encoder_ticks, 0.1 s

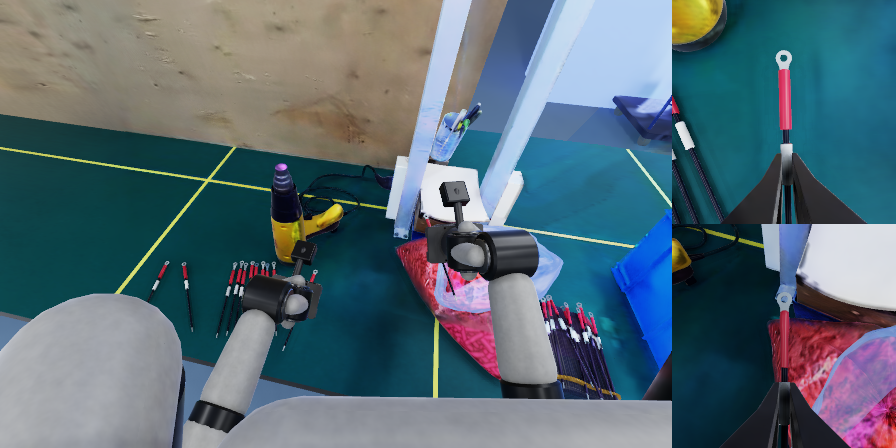R joints 18 6 -8 -139 -5 73 -4, 521 -149 192, 72 9 -68, 12 -99 0, 6. L joints 20 17 -13 -124 4 63 -2, 469 123 59, 55 -16 -82, -27 -96 1, 6. Torso joints 720. Base. Camera 66 60 690, 70 -1 -71, 1 -100 2
2257,2120,1958,468,1988,2876,1998,6,2277,2245,1902,638,2089,2765,2025,6,720,0,0,2048

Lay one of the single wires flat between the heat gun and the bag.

2264,2121,1978,447,1994,2887,1992,0,2268,2226,1886,653,2079,2766,2041,0,720,0,0,2047
